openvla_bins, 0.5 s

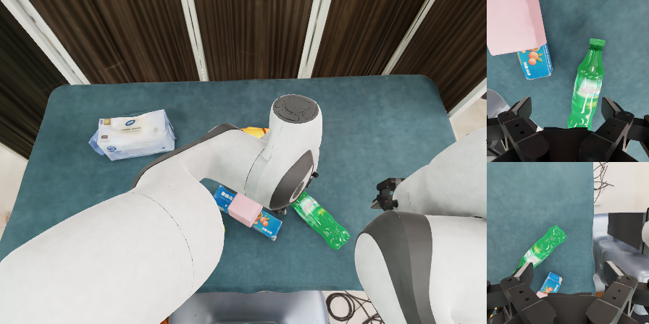R 253 127 552, 2 41 91, -5 91 -41, 85. L 123 85 729, 13 51 85, 66 -68 31, 85. Camera 866, -3 -43 -90

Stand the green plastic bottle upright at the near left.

128 128 128 128 128 128 255 151 137 150 122 141 136 254
